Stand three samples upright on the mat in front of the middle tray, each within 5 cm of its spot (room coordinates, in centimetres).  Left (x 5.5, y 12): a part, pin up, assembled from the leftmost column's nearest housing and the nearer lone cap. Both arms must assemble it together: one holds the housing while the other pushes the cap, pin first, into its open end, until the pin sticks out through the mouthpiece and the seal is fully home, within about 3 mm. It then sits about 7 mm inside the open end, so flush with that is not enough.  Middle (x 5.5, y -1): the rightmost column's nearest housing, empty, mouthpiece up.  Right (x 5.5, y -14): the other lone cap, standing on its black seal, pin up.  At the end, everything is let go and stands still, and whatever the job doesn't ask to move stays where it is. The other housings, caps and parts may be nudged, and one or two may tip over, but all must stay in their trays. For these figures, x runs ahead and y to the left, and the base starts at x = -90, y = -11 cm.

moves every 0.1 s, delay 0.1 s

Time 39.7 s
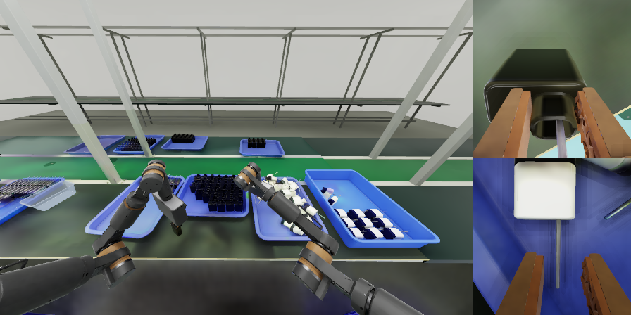C532 R532641372522592533583500444016e562609296 L437635328499600497582499443017e398621299 E500532

R501502501e495502496 L498502499
R500503500 L498502499
R502502501 L498502499
R502502501 L498503499e490497502
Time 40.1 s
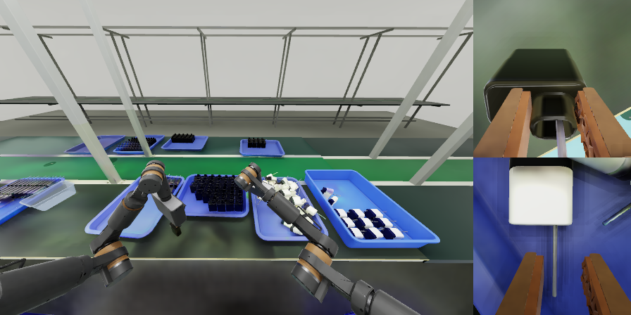C532 R533642372522592533583500444016e561610295 L436635328499600497582500443017e396620299 E500532

R501502501 L499503499e489497502
L498501500
hold
hold
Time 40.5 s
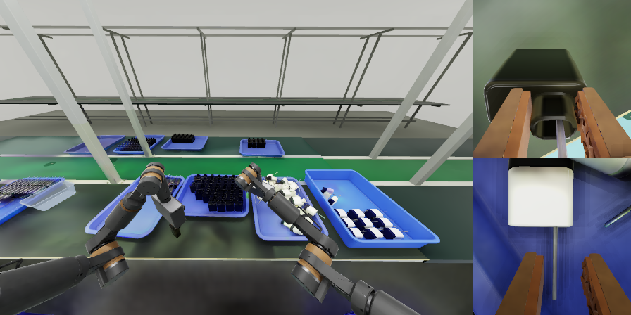C532 R533643372522592533583500444016e561610295 L435636328498600497582500443017e393620299 E500532

hold
R500506501 L500502500501500500505
R499512501 L500505500502500499500
R499514501 L500506500
R499509501 L499504500
R500508501 L499503499
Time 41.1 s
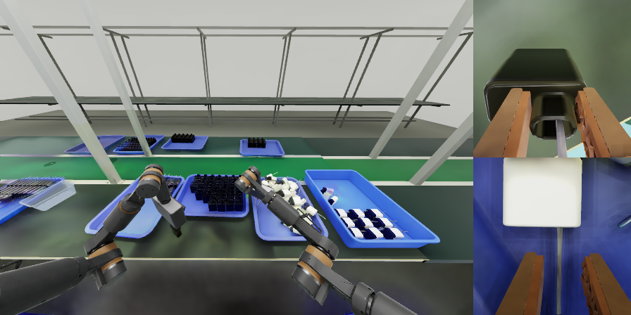C532 R532647373521592532583500444016e562611294 L436637328500600499582500443017e392621298 E500532

R501511502 L500504499
R501510501 L500504500
R501508500 L500503500
R500505500
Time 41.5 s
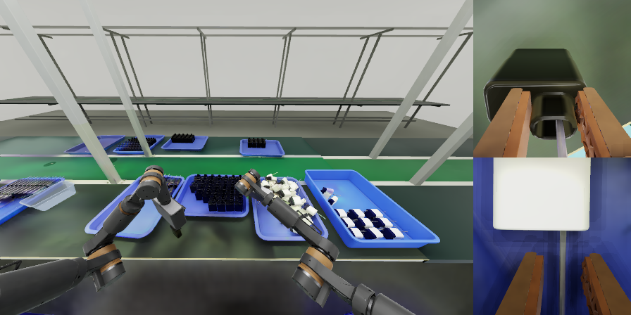C532 R533651373521592532583500444016e562612293 L436639328500600499582500443017e391621298 E500532

R500503500
R500501500500499500495 L500500500501500500519
R500500500500499500495 L500500500501500500519
R501500500500500500494 L500500499500500500511
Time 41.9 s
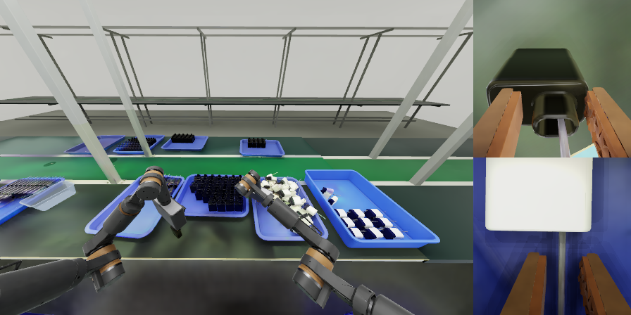C532 R533652374521592532583500444013e562613293 L436639328500600500582500443030e391622297 E500532

R500500500500500500494
R500501500500500500495
R500500500500500500495
hold
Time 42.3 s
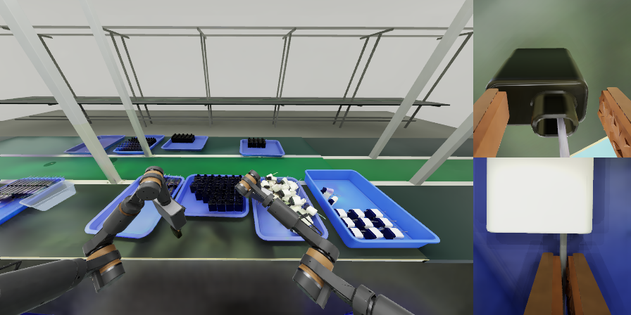C532 R533652374521592532583500444002e562613293 L436639328500600500582500443035e391622297 E500532

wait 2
R500500500500500500505
R500496494 L500496501
R501492489 L500493501
R501488491 L500488503
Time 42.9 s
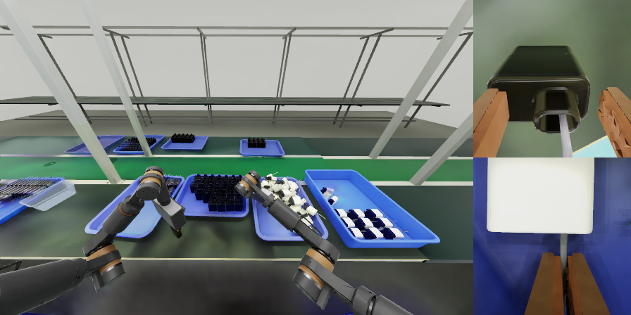C532 R533651372521592532583500444002e562613292 L435638328499600500582501443035e392621298 E500532

R501484493e494499497 L500482506
R500476495e492494501 L503478511
R498470497 L506475516e504476518
R491474490495502506500 L515477517503494498500e508479516
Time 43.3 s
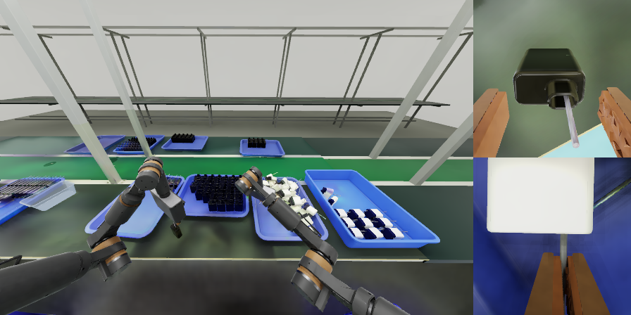C532 R534643369522592532583500444002e560613292 L436630331499600500582500443035e395616302 E500532

R482480479490505512500 L522479517507488498500
R477479475489505514500 L528479517507487498500
R475477473489504514500 L532477518507488497500
R475476472489505514500 L533476519508488497500
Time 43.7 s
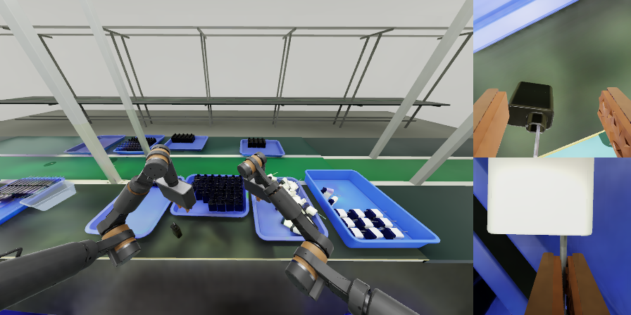C532 R526633360508598517579505439002e556607294 L446621339502600508591502458035e402608308 E500532

R474476471489505514500 L534475520507487498500
R474477472489505514500 L533476518507488498500
R476478474489505514500 L531477517507488498500
R481482479489504514500 L524482514507487498500
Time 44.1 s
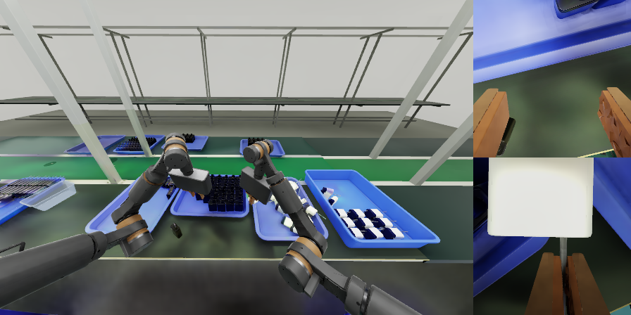C532 R515623347487599500572509431002e551602294 L460611347503598520597502477035e414600311 E500532

R484486483489505514500 L519485512508487497500
R496493493494503507500 L511492506504494498500
L503498500
hold
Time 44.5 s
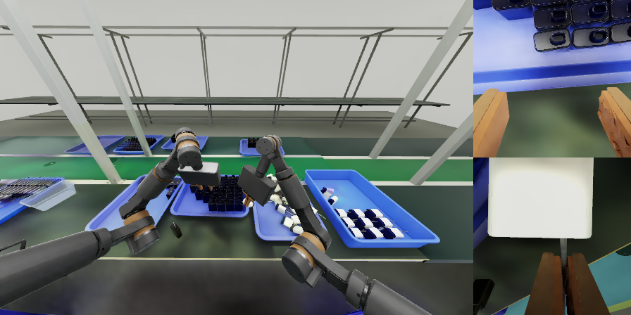C532 R510618340471595488567511426002e555602297 L467606351502596528600500491035e420596312 E500532

Re496500497
Re495500497
Re494500497
R497503497496502505500
R493507493491504511500
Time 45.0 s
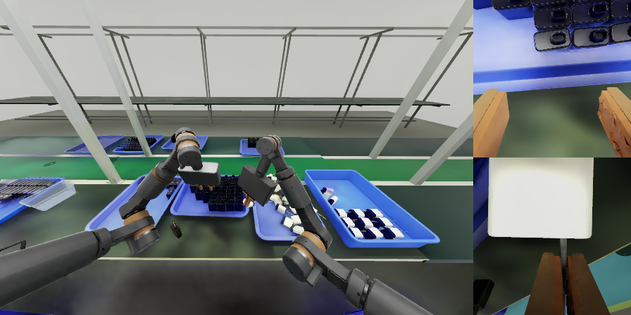C532 R510618340470595487566511426002e556602297 L467606351502596528600500491035e420596312 E500532

R493508492489505513500
R494507492489505513500
R493507492490505512500
R493508492490505512500
